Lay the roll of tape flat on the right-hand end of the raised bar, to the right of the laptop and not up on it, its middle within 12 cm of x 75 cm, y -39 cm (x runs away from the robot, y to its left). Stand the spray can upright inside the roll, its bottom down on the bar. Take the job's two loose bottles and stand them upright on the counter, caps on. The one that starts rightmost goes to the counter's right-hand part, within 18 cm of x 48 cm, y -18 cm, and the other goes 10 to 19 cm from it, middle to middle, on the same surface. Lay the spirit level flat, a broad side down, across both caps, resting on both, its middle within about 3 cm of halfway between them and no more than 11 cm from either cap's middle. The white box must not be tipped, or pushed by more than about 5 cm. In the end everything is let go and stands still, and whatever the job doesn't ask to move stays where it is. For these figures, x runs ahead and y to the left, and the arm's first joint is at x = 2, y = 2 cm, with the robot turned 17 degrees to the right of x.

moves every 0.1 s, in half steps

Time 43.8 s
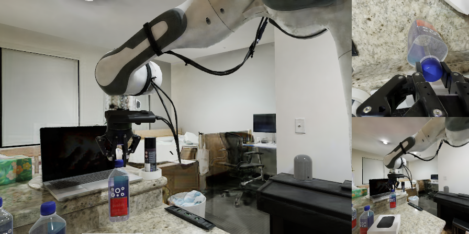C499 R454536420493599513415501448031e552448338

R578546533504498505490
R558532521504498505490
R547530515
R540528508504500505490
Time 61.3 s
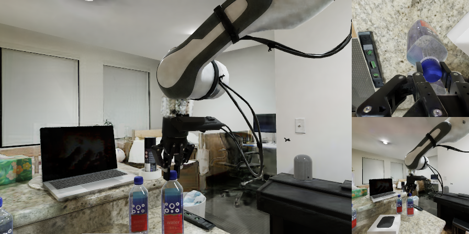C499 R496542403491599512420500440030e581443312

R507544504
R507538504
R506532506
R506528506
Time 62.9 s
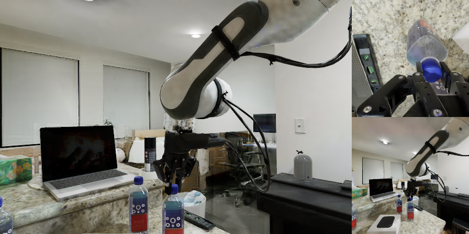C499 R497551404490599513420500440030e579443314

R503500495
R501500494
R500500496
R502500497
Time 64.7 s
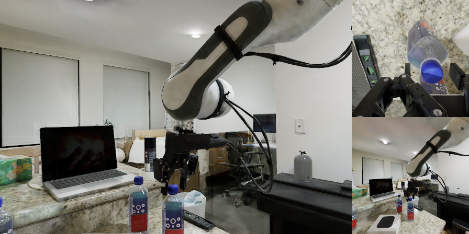C499 R497551404489598514420500440060e580443314

hold
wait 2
R486492515
R473484528
R469482556498498496500
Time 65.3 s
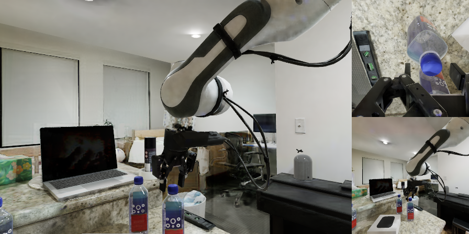C499 R496549406488598515420500440060e579443314

R468488576494498494500
R477498568494498494500
R500518577491496492500
R522532583489492491500
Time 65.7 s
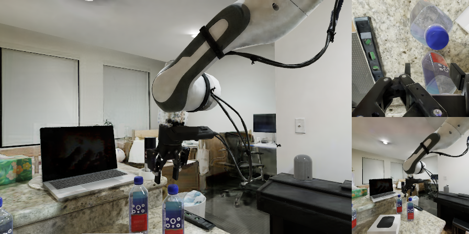C499 R492547413489598514419500441060e574443320

R533536585489490491500
R539540589489490491505
R539542587486490492505
R538544584486488492500
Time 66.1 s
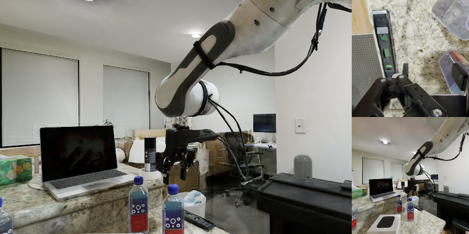C499 R499552427494599511421502439065e568444329

R535546585485488493500
R535548585485490493500
R535548582485490493500
R532560575487490494500
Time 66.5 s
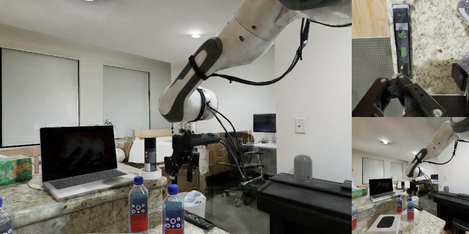C499 R505557438498600506423503436065e563446338

R526572569488490497500
R521574557488492497500
R515574544489492498500
R508570533493494500500
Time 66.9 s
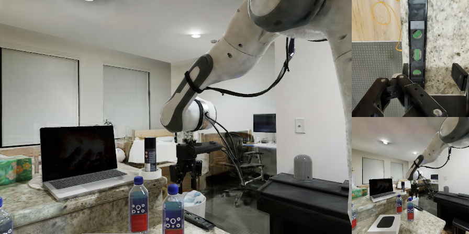C499 R509567445501600502424502435065e558450347

R503562525495494501500
R501554522496494502500
R500546519498494503500
R499534518499496506500
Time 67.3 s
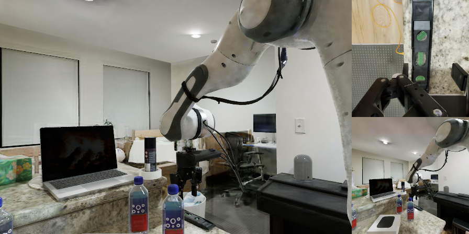C499 R510573447503600500425502434065e555452351

R500530516499496506500
R501528514500496504500
R500528512500496504500
R501532510500496504500
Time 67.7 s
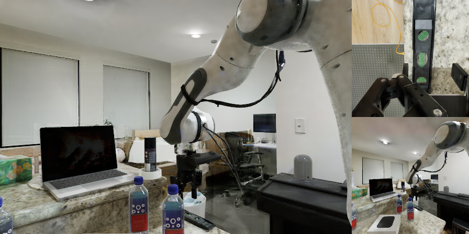C499 R510576448503600500425502434065e554453352

R499532509500496504500
R499530509500496504500
R500524507499496506500
R500518507499496506500
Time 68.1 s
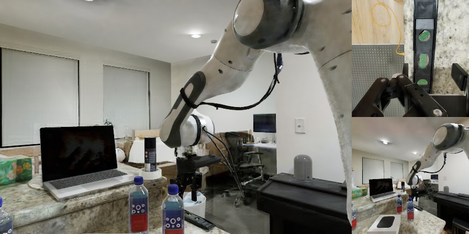C499 R510578448503600500425502434065e553454354

R500514507499496506500
R500512507500496504500
R500512507500496504500
R501512505
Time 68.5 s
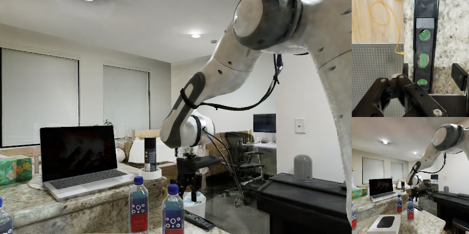C499 R509579448501600500426501433065e553454354

R502510504
R501506503
hold
hold
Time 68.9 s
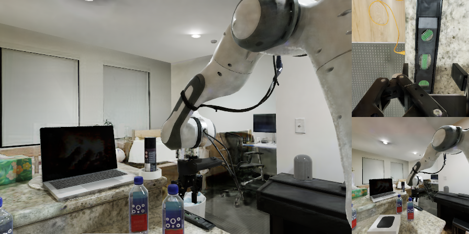C499 R510580449500600500426500433065e552455355

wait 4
R501520498
R501542498500504500500
R503556499
R504564498
R505552496
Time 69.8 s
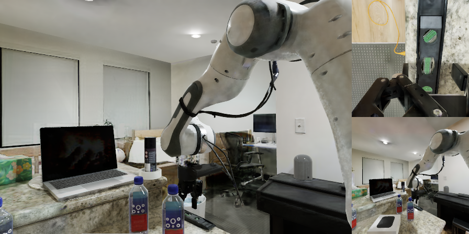C499 R510586449500600500425500433065e551456357

R503538495
R501520494
R501508494
R501502494
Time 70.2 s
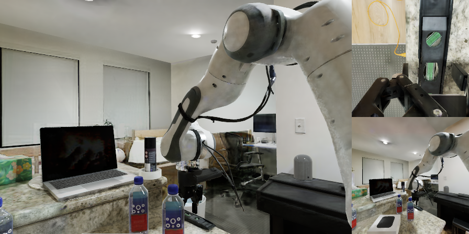C499 R510590450501600500425501434065e549458359

R501500494
R501500494
R501500494
R501500494499500502460
R500498496500500500460
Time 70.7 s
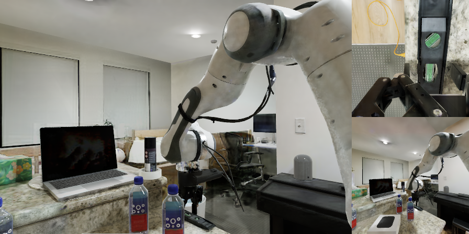C499 R510591449501600500425500434057e549458359

R501496498500500500460
R501496498500500500460
R501496498500500500460
R501496498500500500460
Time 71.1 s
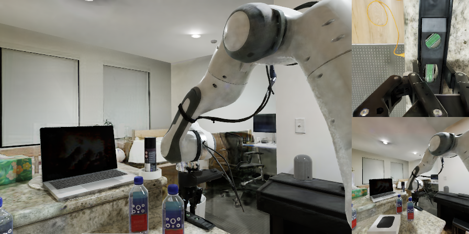C499 R510591449500600500425500434040e550458359

R501496498500500500460
R500496500500500500460
hold
hold
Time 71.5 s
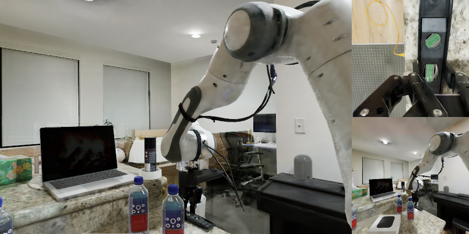C499 R510590449500600500425500434040e550458359

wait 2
R501480498
R501460498
R501426498
R504398498
